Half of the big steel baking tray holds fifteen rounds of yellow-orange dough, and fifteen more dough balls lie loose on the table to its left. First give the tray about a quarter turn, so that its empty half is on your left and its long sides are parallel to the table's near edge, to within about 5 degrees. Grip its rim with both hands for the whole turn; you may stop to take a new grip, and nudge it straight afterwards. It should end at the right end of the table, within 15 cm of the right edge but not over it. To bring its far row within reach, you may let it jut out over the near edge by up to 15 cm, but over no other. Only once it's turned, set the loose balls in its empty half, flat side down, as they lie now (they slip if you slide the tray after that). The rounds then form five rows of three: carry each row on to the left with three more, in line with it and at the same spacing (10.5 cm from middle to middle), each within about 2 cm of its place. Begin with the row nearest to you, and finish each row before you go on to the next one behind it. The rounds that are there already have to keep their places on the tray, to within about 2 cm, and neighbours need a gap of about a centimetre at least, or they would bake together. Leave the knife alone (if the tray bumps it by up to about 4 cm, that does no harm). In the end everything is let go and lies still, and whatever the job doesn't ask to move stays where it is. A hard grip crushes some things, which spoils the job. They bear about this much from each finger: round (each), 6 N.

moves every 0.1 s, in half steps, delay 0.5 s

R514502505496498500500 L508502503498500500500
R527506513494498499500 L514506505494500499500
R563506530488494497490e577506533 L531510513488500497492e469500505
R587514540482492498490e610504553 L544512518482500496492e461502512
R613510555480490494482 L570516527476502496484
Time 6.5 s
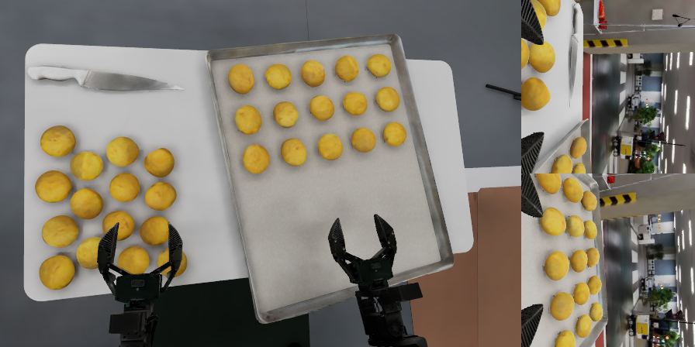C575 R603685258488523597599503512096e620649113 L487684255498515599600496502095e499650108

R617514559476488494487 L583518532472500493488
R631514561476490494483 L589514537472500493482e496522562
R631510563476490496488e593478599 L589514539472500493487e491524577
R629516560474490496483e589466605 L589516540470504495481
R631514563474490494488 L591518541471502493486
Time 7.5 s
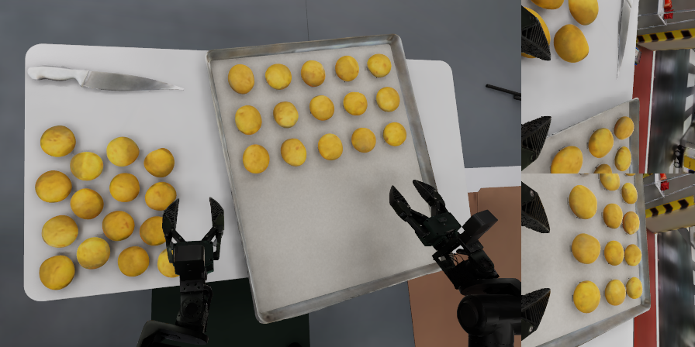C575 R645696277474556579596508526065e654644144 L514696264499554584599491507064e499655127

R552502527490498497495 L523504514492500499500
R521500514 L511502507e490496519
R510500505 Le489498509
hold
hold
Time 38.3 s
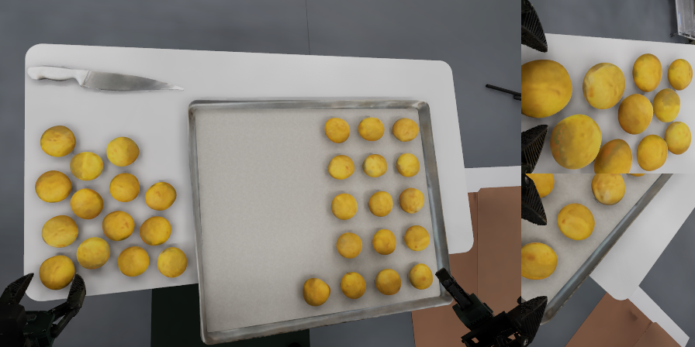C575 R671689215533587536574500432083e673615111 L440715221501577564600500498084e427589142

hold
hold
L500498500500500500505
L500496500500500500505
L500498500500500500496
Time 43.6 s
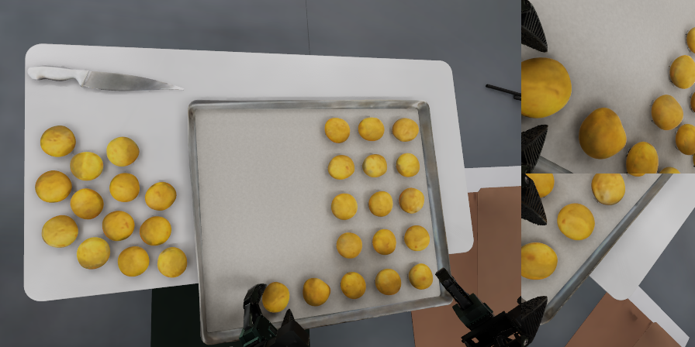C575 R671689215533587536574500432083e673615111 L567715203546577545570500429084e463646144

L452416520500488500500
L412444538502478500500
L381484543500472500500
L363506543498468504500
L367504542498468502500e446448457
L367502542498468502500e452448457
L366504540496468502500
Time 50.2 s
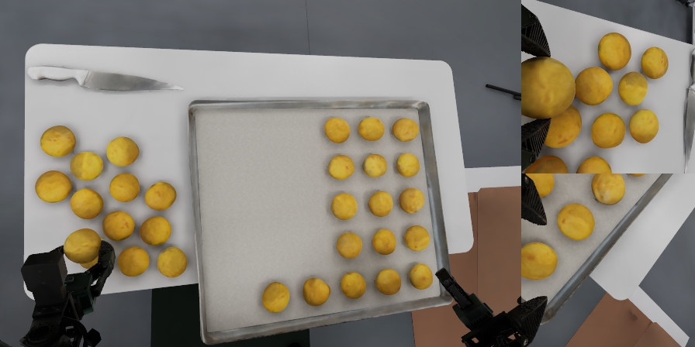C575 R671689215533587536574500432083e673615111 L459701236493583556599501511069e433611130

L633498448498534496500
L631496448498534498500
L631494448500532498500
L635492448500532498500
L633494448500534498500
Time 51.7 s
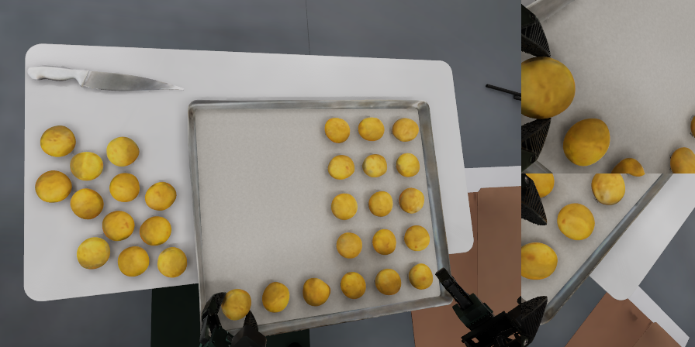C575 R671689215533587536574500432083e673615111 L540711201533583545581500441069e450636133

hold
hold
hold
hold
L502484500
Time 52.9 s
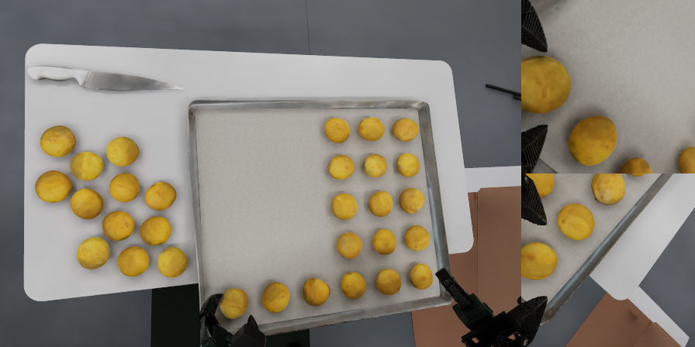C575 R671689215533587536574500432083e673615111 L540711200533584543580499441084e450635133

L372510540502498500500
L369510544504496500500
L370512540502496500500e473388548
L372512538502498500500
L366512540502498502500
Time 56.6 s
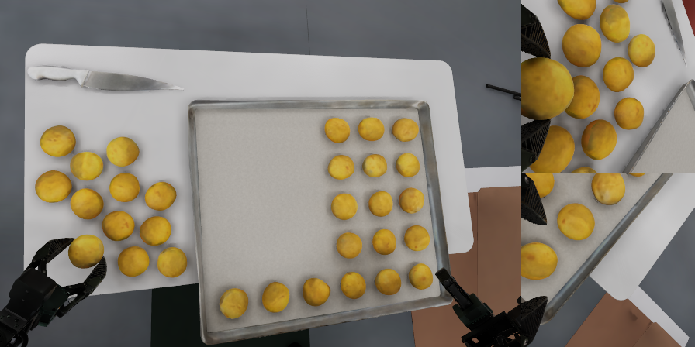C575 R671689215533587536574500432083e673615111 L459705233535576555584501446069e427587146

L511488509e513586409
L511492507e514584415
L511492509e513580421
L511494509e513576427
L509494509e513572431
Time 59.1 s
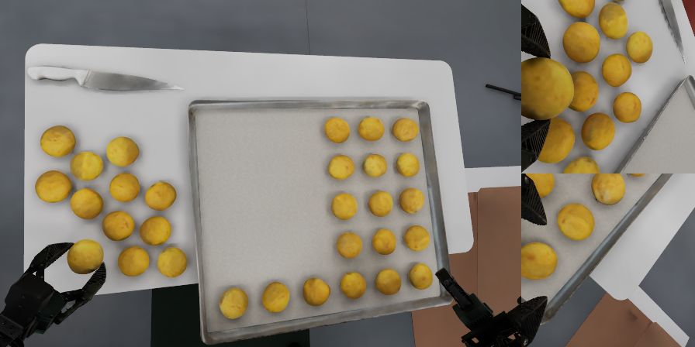C575 R671689215533587536574500432083e673615111 L460701231535577554584500445069e428594133

L644508485496512502500e521480620
L652506486496508498500
L655500493498510498500
L651500494500510498500
L649500494500510498500e559534598
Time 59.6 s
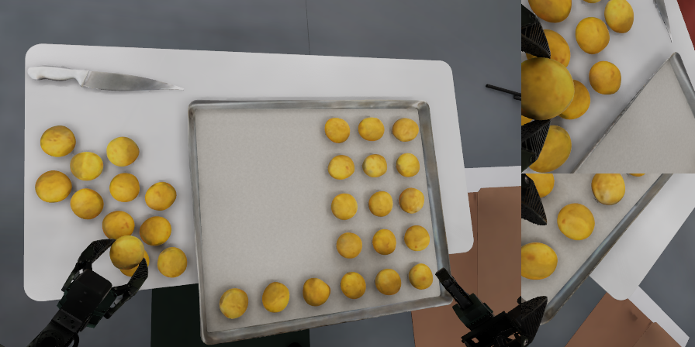C575 R671689215533587536574500432083e673615111 L483700234536576554583501444069e428588149

L649500494498508498500e566544589
L651498498498508498500
L653496500500508498500
L648496502502506498500
L649496500500506498500e595552557
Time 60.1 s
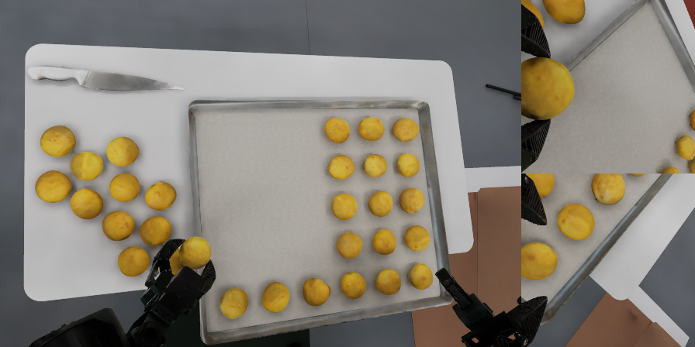C575 R671689215533587536574500432083e673615111 L519700233538577551579501439069e438587179

L646498502500508498500e598552547
L648494504500506498500
L640506503500506498500
L634516505
L578550503e569564494
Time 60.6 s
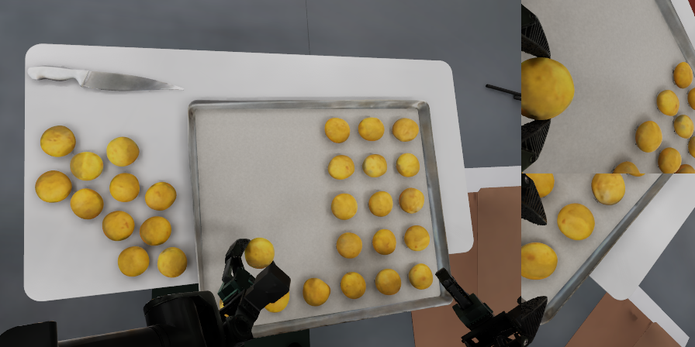C575 R671689215533587536574500432083e673615111 L555700232541577548576500435069e460597200

L536572501e534572477
L502576496
L504554496
L502528500500500500515
L500514500500500500515e497518490
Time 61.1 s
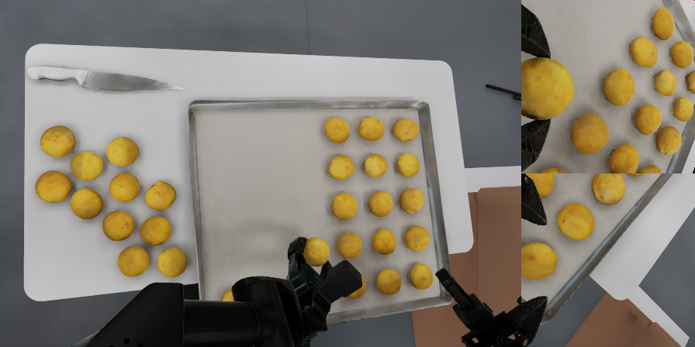C575 R671689215533587536574500432083e673615111 L589702233545576546572500431069e485607209

L502504498500500500512e495514491
L498502498500500500505
hold
hold
hold
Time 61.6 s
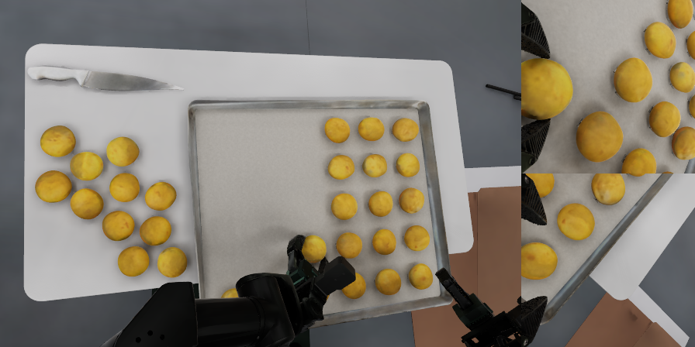C575 R671689215533587536574500432083e673615111 L591715233544577546572500431075e490618205

hold
L500480500
L500460500
L476432502500498500500
L448416501500496500500
L406446499502494500500e396474474
L378482495502494498500e380490451
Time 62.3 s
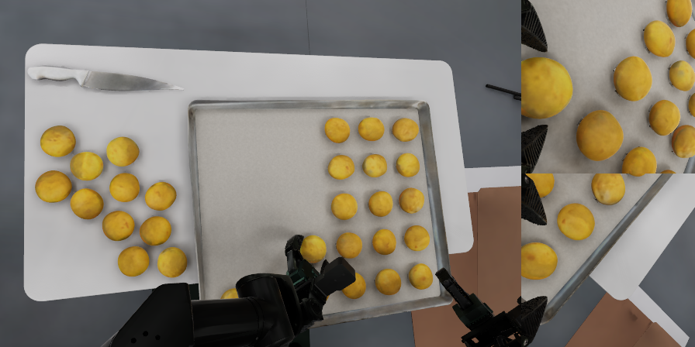C575 R671689215533587536574500432083e673615111 L591715233544577546572500431084e488618204

L359508487498490500500
L363506485498490500500
L363504485498492500500
L361504487498492500500
L360504489500490500500e407474399
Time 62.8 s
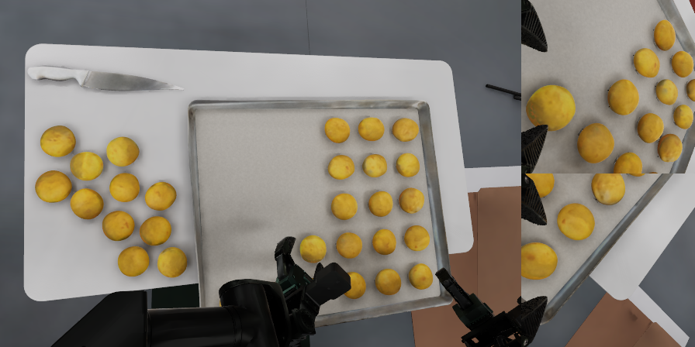C575 R671689215533587536574500432083e673615111 L577701233543576548574501433084e473611202

L360504491500490500500e418474390
L361508487498488502500
L360504491500488502500
L362504489500490500500
L358504493500490500500
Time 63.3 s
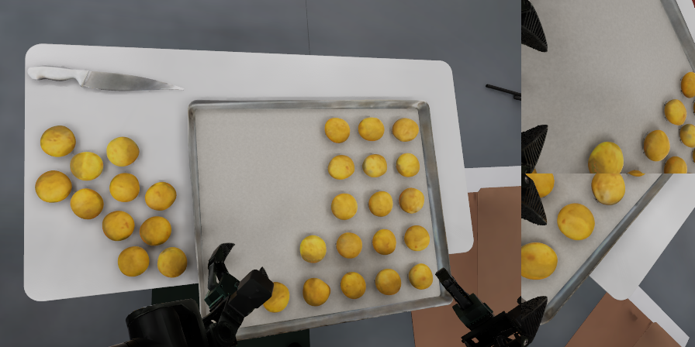C575 R671689215533587536574500432083e673615111 L542703230540576551579500439084e446604184

L358506493500490502500
L362506495500490502500
L398504496500492502500
L428502499500494502500
L470500499
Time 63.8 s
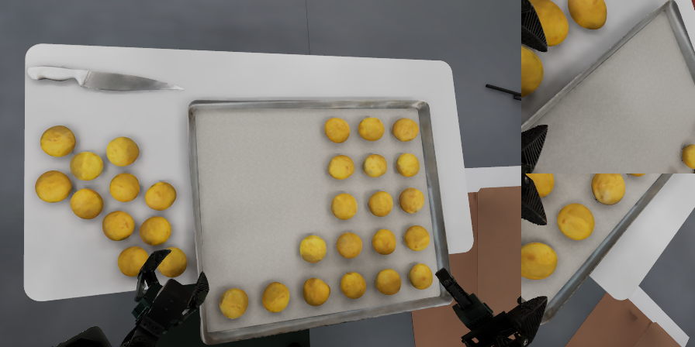C575 R671689215533587536574500432083e673615111 L507704227536576554584499445084e430596158

L488500503
hold
hold
L500512504
L499524506
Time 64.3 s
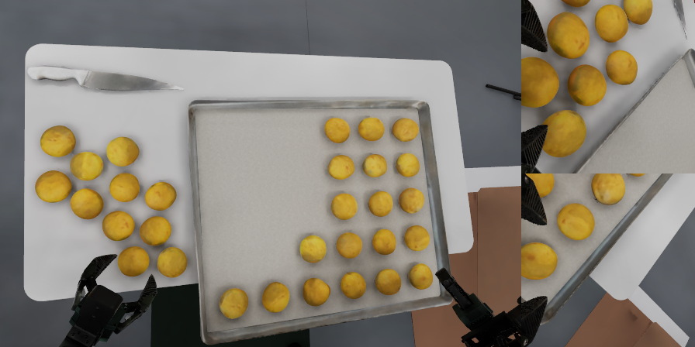C575 R671689215533587536574500432083e673615111 L482705226532577555587500450084e427590144

L498546500
L498556496
L497550492
L497538492
L498522496500498500484
L498514496500500500484
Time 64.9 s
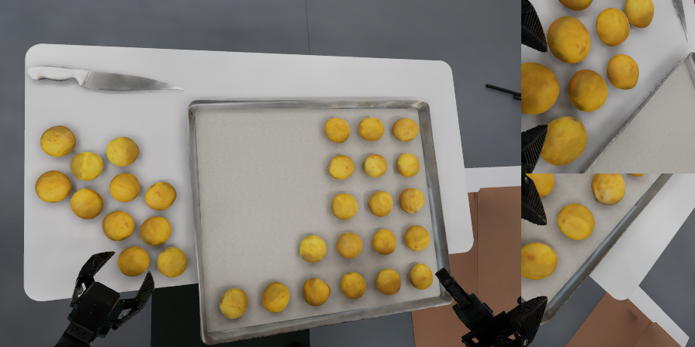C575 R671689215533587536574500432083e673615111 L481709228532576556587500451084e428592147

L498508496500500500487
L500504498500500500494
hold
hold
hold
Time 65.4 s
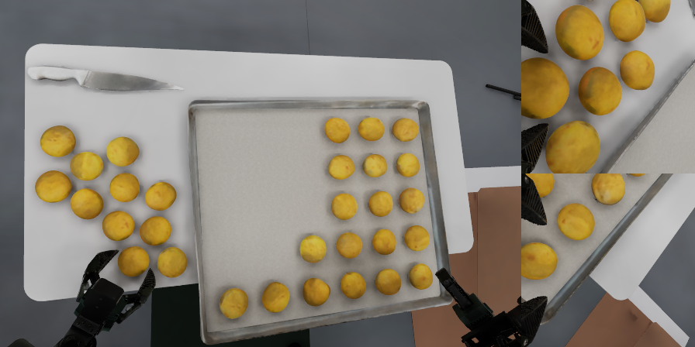C575 R671689215533587536574500432083e673615111 L481716227532577556587500451077e429595152

L500500498498500500505
L500498498498500500505
L500498500500500500496
L500500502502500500494
L500498502500500500495
hold
L498488498
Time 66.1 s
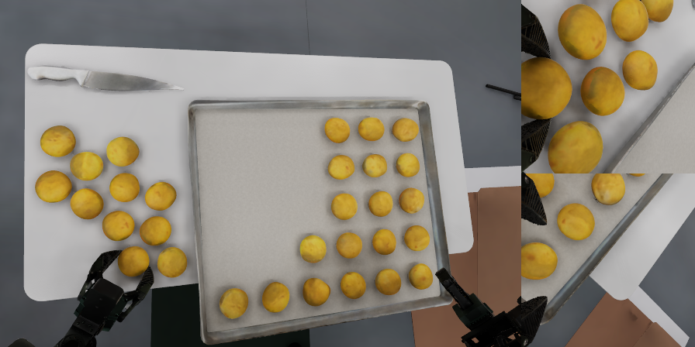C575 R671689215533587536574500432083e673615111 L481717226532577555587500451072e429596152

L498478498
L501448506
L503424508
L503422512
L505434513
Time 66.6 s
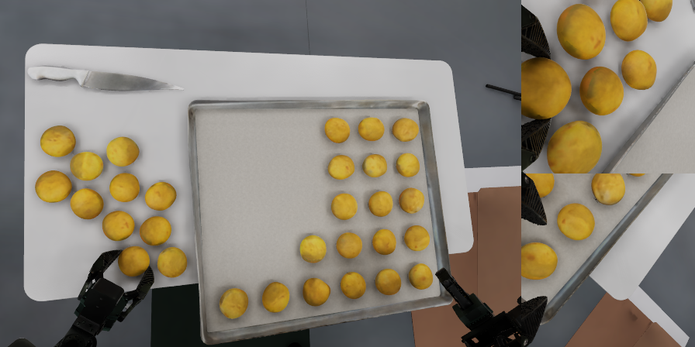C575 R671689215533587536574500432083e673615111 L481717226532577555587500451068e429595151

L505462509
L503484508
L500496504
L500496504
L500496504
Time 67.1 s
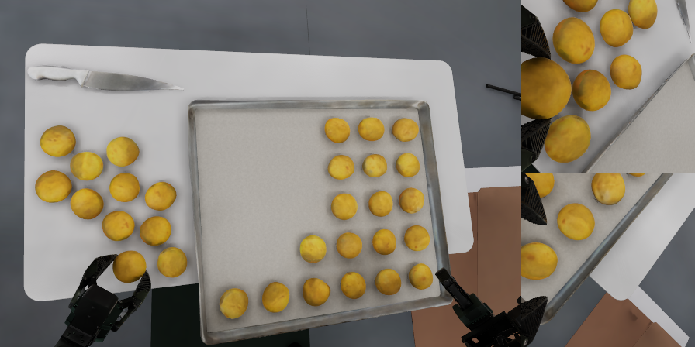C575 R671689215533587536574500432083e673615111 L480703226531578555587500451068e427590143

L500496504
L500496502
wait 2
L516500502
L532500501
L574498503500506500500
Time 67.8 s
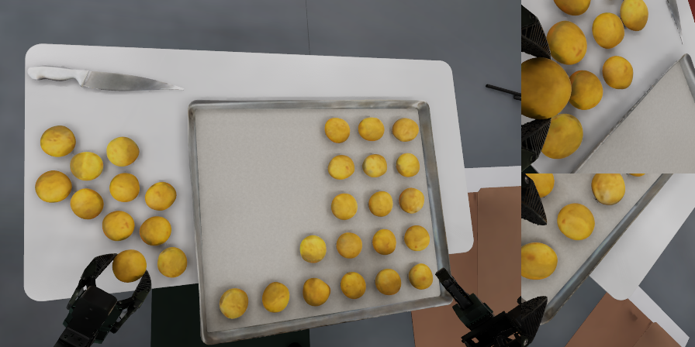C575 R671689215533587536574500432083e673615111 L481701227532577555587500451068e427589141

L604500502500508500500
L635498501500510498500
L641498499500510498500
L645498500500512498500
L642498501500510500500
L642498501498510500500e550560585
L644496502498512498500e561564578
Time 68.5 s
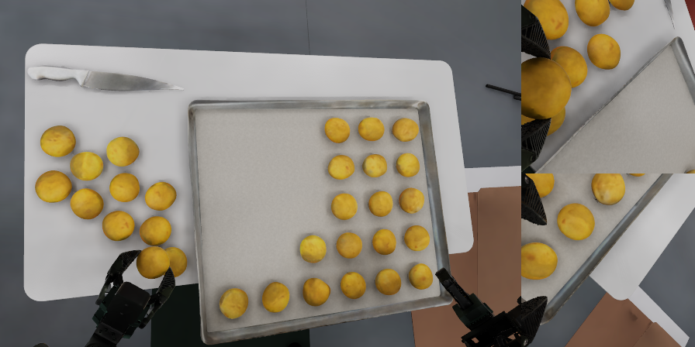C575 R671689215533587536574500432083e673615111 L496701228532577555586501449068e428592150

L642494505500508496500
L640496505502508498500
L628512504500508500500
L620524505500508500500
L570552505e563556518
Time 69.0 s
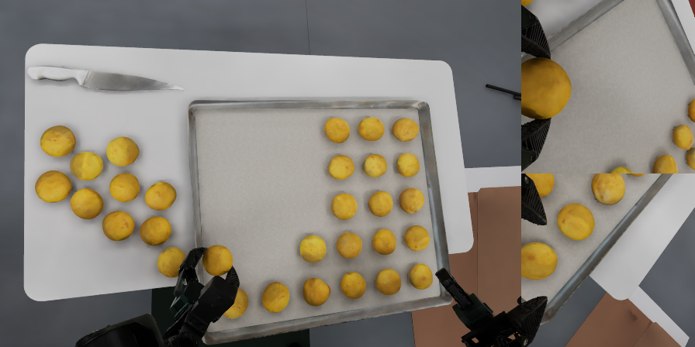C575 R671689215533587536574500432083e673615111 L535700229537577552581500442068e441604175

L528574501e535556489
L498576496
L501552494
L500528496500500500516
L500514496500500500516
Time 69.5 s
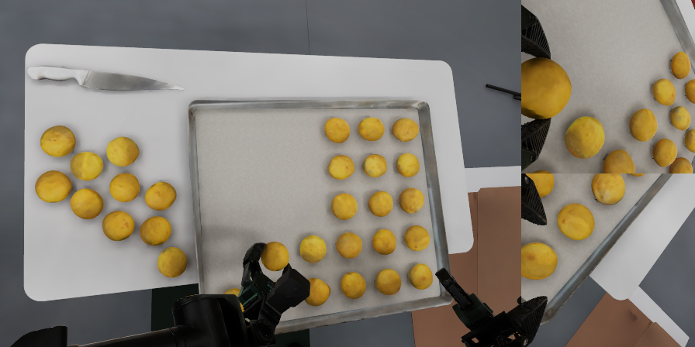C575 R671689215533587536574500432083e673615111 L563703231541576550577500437068e458616191

L502506496500500500513
L500504496498500500505
L500504496
hold
hold
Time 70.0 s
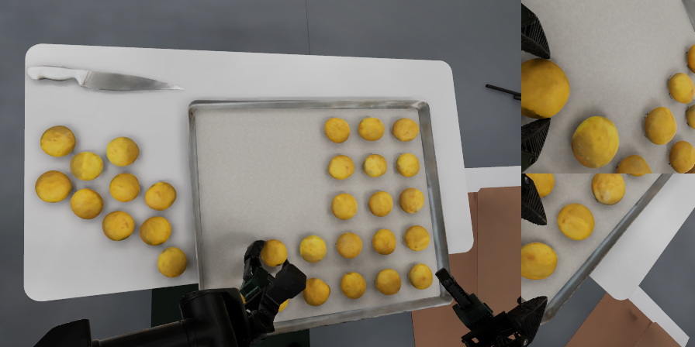C575 R671689215533587536574500432083e673615111 L565715231541576550578500437075e463624189

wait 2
L500484498
L500466498
L479432508502492500500
L458412514502484500500
L420442521502468498500
L389480524502454498500
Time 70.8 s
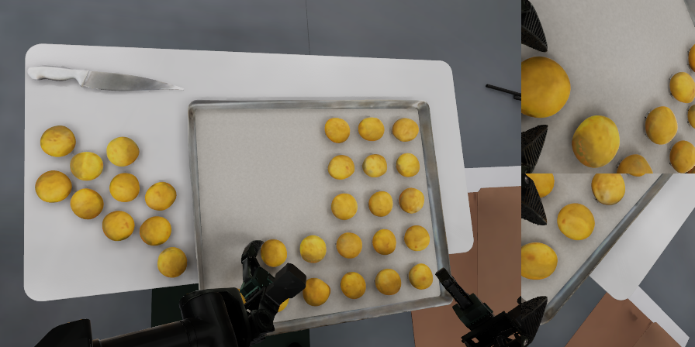C575 R671689215533587536574500432083e673615111 L565715230541577549578499437084e462623189

L370508516498448500500e446508429
L374506516498450500500e454508431
L372506520500448500500
L372506520500448498500
L374508518498450498500
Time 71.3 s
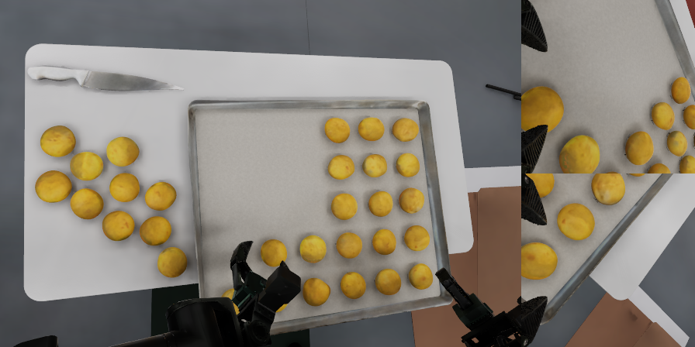C575 R671689215533587536574500432083e673615111 L552702234531576557588500452084e454618185

L370508520500448500500
L373506522500450502500
L378506519498452502500
L410502518500464500500e492502475
L441500510502478500500e496506480
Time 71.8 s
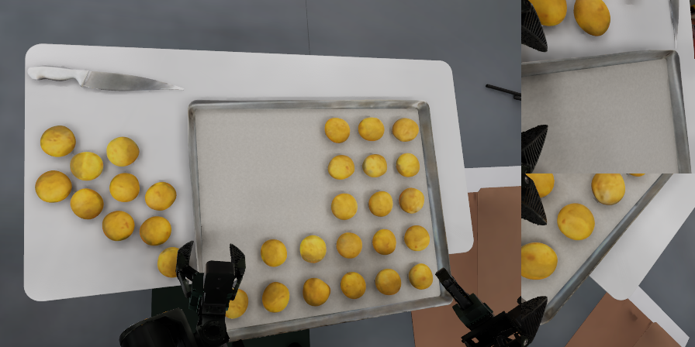C575 R671689215533587536574500432083e673615111 L516704240500577564600499501084e443618170

L472502503500490500500
L488500501
hold
hold
hold
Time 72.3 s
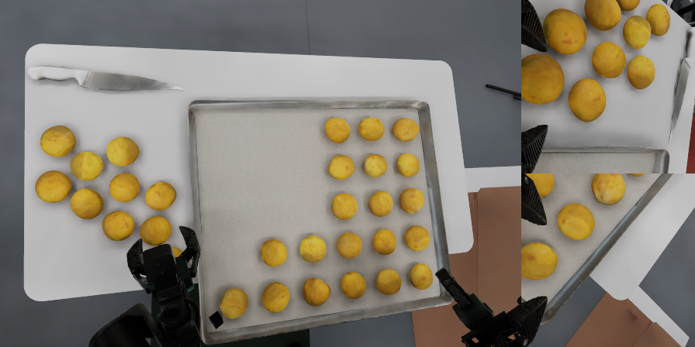C575 R671689215533587536574500432083e673615111 L492705244478577560594500534084e440617164

L498512502
L498526504
L498544502
L500554498
L500548496
L500536496
L500520498500498500485
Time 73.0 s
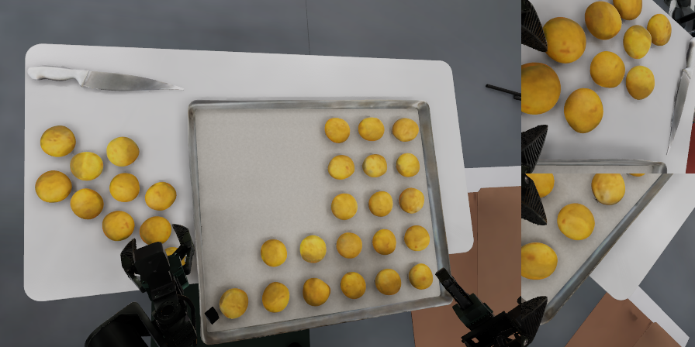C575 R671689215533587536574500432083e673615111 L489706245476577560593500537084e440618163

L500512498500498500485
L500506500500500500488
L500504500500500500495
hold
hold
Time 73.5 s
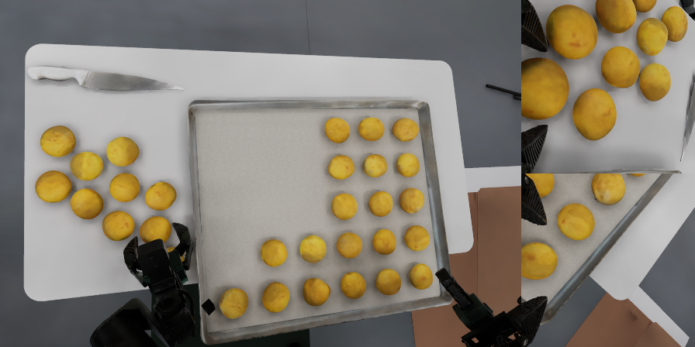C575 R671689215533587536574500432083e673615111 L489716245476577560593500537083e443622164

L502500498500500500505
L502498498500500500505
L502500498500500500496
L502502500500500500494
L500502500500500500494
hold
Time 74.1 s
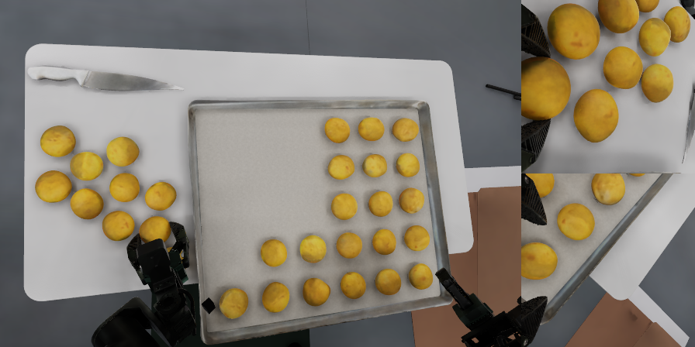C575 R671689215533587536574500432083e673615111 L489717245476577560593500538070e444623164

hold
hold
L500488498
L500476498
L500448502
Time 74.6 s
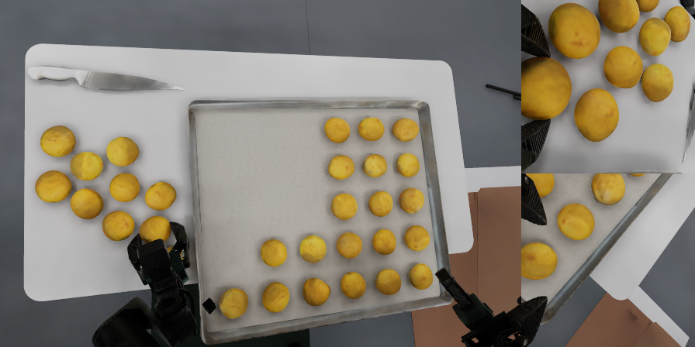C575 R671689215533587536574500432083e673615111 L489717245476577560593500538069e443622164

L501426506
L503424510
L503436508
L501464506
L501484506
L502494502
L502496502
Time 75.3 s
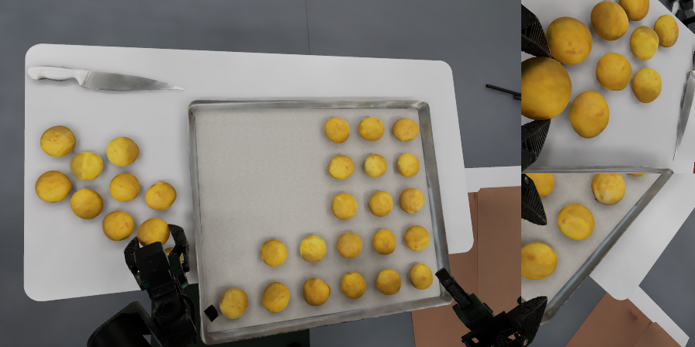C575 R671689215533587536574500432083e673615111 L489706244476577559593501538069e440618163

L500496502
L500496502
hold
hold
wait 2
L513500495500508500500
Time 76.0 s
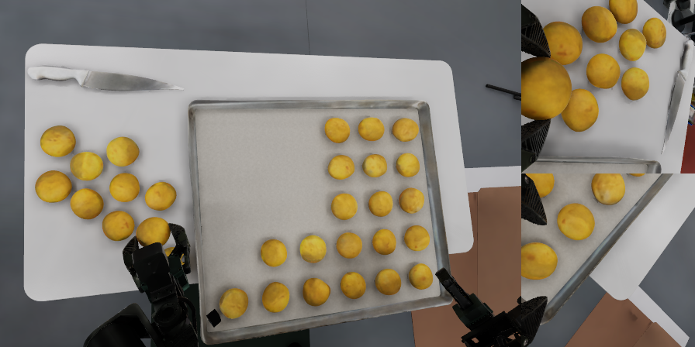C575 R671689215533587536574500432083e673615111 L489701245476577559593500538069e439615163

L527500490500514500500
L560500480500530500500
L589498470500544500500
L610498460498552498500
L619498457498558498500
L623496457500560500500
L623496457500560500500
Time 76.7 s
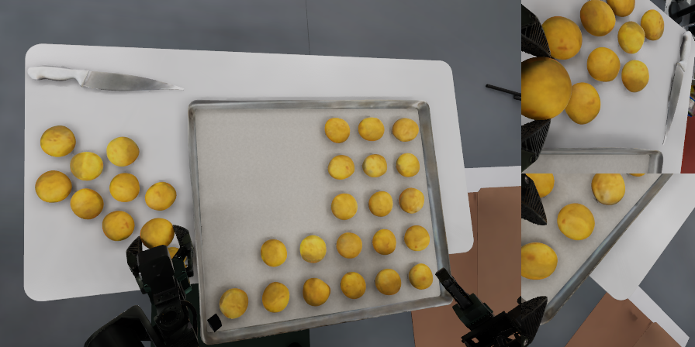C575 R671689215533587536574500432083e673615111 L494701244481576562595500530069e439615163

L614512461500554500500e521526516
L598528467500546500500e527534517
L556556479498526498500
L519574492498508500500
L499570492
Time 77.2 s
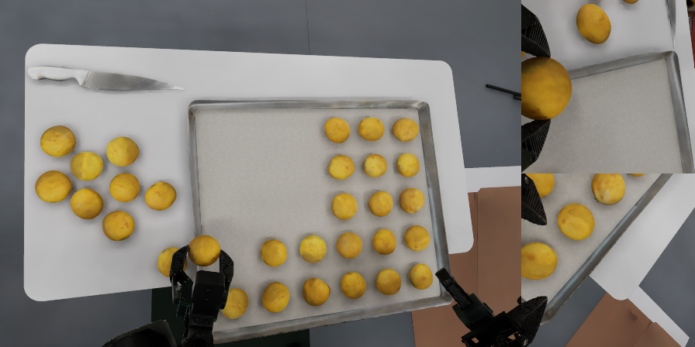C575 R671689215533587536574500432083e673615111 L522700234512577563598500481069e440615165

L501550490
L500526496500500500515
L503514494498500500515
L504506496498500498512
L502504496500500500505
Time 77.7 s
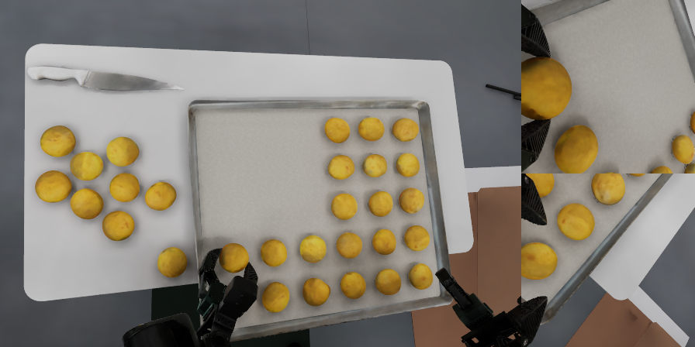C575 R671689215533587536574500432083e673615111 L538710229529576558589500455069e445622168

L500502496
L502502496
L503504494
L502504496
hold
